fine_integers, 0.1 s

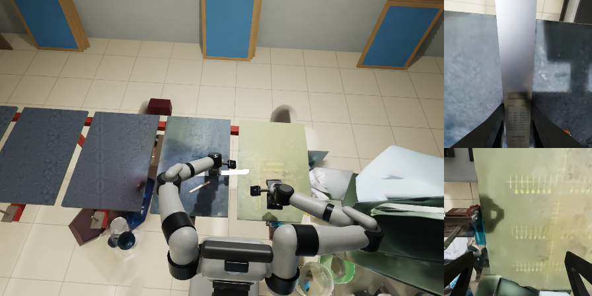R 304 -183 136, 2 1 -100, 100 0 2, 89. L 476 92 13, 0 0 -100, -99 -10 0, 25. Camera -100 44 1296, 49 1 -87, 5 -100 1
30380,-18346,13633,22128,22123,306,8894,47614,9223,1252,-23301,21034,-38,2457

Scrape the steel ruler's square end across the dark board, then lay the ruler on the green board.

30380,-18346,13633,22128,22123,306,8894,47626,9323,1774,-23316,21003,-16,1841
